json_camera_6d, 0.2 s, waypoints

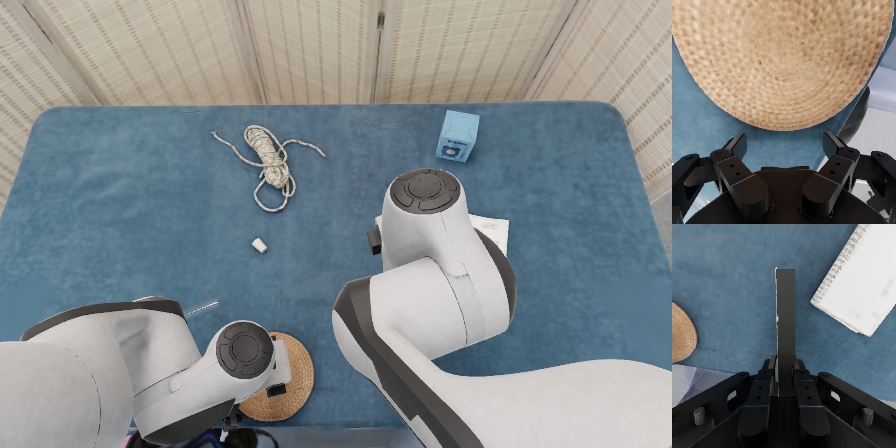R 123 146 709, 11 55 83, 96 -26 5, 15. L -205 297 801, -30 45 84, 24 89 -39, 84. Camera 867, -1 -40 -92
{"right": {"position": [0.123, 0.146, 0.709], "rotation": [-0.245, -0.791, 0.561, 0.964, -0.263, 0.050], "gripper": 0.015}, "left": {"position": [-0.205, 0.297, 0.801], "rotation": [0.923, -0.089, 0.373, 0.244, 0.886, -0.393], "gripper": 0.084}}

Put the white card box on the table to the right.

{"right": {"position": [0.131, 0.145, 0.698], "rotation": [-0.251, -0.625, 0.739, 0.958, -0.267, 0.099], "gripper": 0.000}, "left": {"position": [-0.205, 0.297, 0.801], "rotation": [0.923, -0.091, 0.374, 0.246, 0.887, -0.392], "gripper": 0.085}}
